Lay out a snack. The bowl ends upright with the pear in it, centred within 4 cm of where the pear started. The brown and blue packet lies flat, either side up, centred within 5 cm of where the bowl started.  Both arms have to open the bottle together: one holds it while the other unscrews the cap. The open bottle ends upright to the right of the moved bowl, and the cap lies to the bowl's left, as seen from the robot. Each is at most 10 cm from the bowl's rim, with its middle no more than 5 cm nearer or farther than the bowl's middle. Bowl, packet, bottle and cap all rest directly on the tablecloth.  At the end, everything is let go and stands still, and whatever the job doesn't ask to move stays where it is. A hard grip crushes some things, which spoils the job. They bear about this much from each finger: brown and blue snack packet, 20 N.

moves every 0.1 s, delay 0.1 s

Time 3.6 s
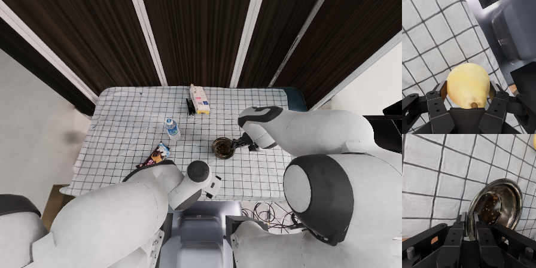C566 R545705320453588492413452485009e560559251 L499704271500600500450500413061e446550226

R500473498 L499477499500500501460
R501484498 L500472500
R500493499 L500476499
L500489500
L500495500
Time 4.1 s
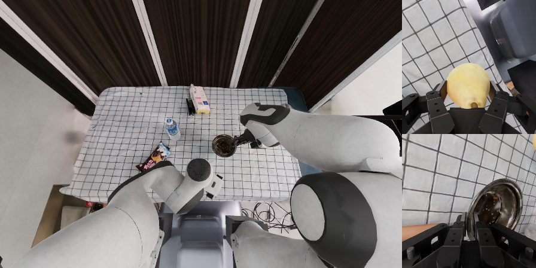C566 R545696320453588492413452485009e559555244 L498694271499600501450500413061e442549214

hold
hold
hold
hold
hold
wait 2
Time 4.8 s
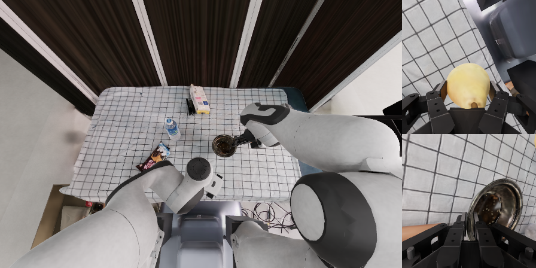C566 R545696319453588492413452485009e559555243 L499694271499600500450500413061e441549213

R495497492 L493498506
R490495485500498500491 L486496512
R477490467500496500491 L470491526
R468488457500495500491 L460488536
R462491446501495500491 L454486542
R461495445501494500491 L455487540
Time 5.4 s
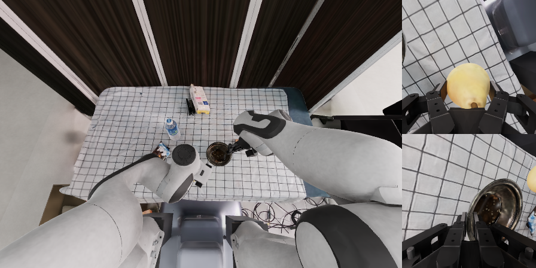C566 R534692305453588488415452480009e556552233 L486689283500600500450500413061e438549212

R462504446501494500491 L469490528
R462510449501494500491 L480493519
R471522460501496500491 L494498507
R477532467 L498500502
R489532485501499500491
